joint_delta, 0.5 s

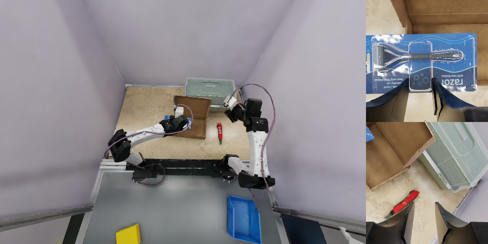R joints -7 56 74 -56 -28 -50, 266 -269 311, 71 40 -58, 67 -63 38, 36. L joints -57 86 61 -30 -35 -37, 260 51 147, 73 -7 -68, -11 -99 -1, 39. Camera -160 20 978, 47 -1 -88, 0 -100 2

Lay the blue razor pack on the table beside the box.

R500500500500500500501 L619366372561587624461
